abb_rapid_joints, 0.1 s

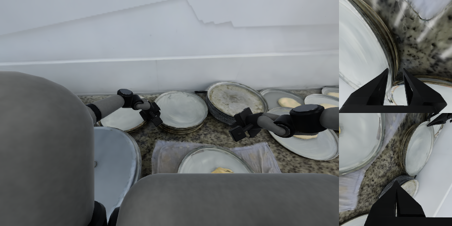R joints -76 75 -103 -111 -21 -2 -10, 417 -213 166, 49 36 -79, 64 48 61, 0. L joints -39 37 -47 -76 -47 -33 -50, 553 145 52, 16 -26 -95, -51 81 -30, 36. Torso joints 682. Base. Camera 63 60 609, 70 0 -72, 0 -100 -1
T_ROB_R: MoveAbsJ [-75.9,74.6,-103.0,-111.3,-20.7,-2.2,-9.6], vmax, fine, tool0;
T_ROB_R: g_MoveTo 0.0;
T_ROB_L: MoveAbsJ [-39.1,37.3,-47.3,-76.1,-47.4,-32.9,-50.0], vmax, fine, tool0;
T_ROB_L: g_MoveTo 35.6;
Set_torso [681.9];
Set_base [0.0,0.0,0.0];

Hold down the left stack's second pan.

T_ROB_L: MoveAbsJ [-39.0,36.0,-47.1,-74.7,-48.5,-32.9,-50.0], vmax, fine, tool0;
T_ROB_L: g_MoveTo 35.8;
